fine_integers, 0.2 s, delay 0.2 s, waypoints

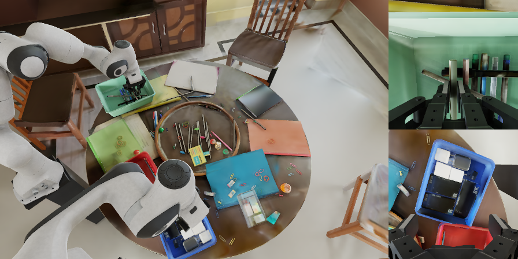R 332 -305 317, 0 0 -100, -100 -2 0, 85. L 602 405 63, 0 -1 -100, -97 26 0, 9. Camera 242 -466 1122, 35 38 -86, 74 -67 0
33205,-30463,31743,-22397,22024,47,8493,60199,40502,6251,19128,-24909,104,909

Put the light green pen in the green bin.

33204,-30464,31739,-22397,22026,49,8490,60149,40560,6276,19214,-24850,56,0
